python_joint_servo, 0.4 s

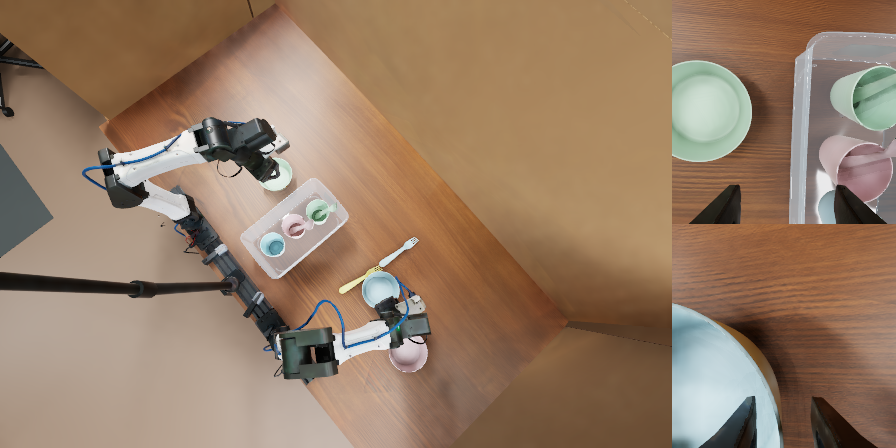R joints -30 103 60 -34 -18 -20, 332 -384 41, 35 16 -92, -13 -97 -22, 27. L joints -19 83 83 -71 3 -24, 293 138 233, 30 -17 -94, 6 -98 20, 43. Camera 204 -263 1168, 14 17 -98, 77 -64 0
right.servo_j([-0.527, 1.790, 1.055, -0.589, -0.318, -0.350])
right.gripper.move(0.027)
left.servo_j([-0.340, 1.441, 1.457, -1.231, 0.060, -0.416])
left.gripper.move(0.043)

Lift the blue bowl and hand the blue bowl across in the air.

right.servo_j([-0.527, 1.772, 1.067, -0.607, -0.316, -0.349])
right.gripper.move(0.000)
left.servo_j([-0.533, 1.585, 1.796, -1.386, -0.038, -0.641])
left.gripper.move(0.044)
